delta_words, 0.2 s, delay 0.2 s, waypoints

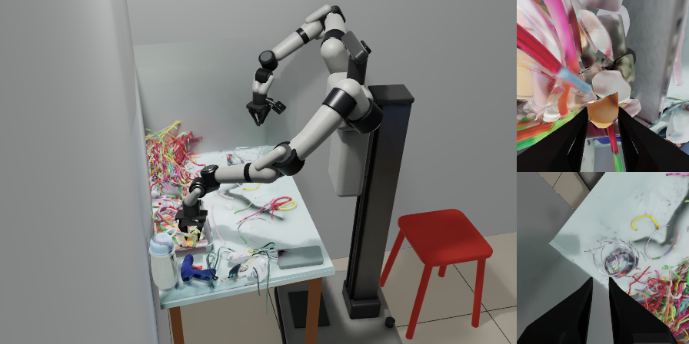R 6 1065 1908, 0 100 0, -53 0 -85, 20. L -225 1236 1409, 0 98 -21, 100 -1 -5, 38. Camera 1280, 0 56 83, 100 0 0

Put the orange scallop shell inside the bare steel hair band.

R right 0 cw 1 open 1 L left 2 up 4 away 1 tipleft 1 close 6
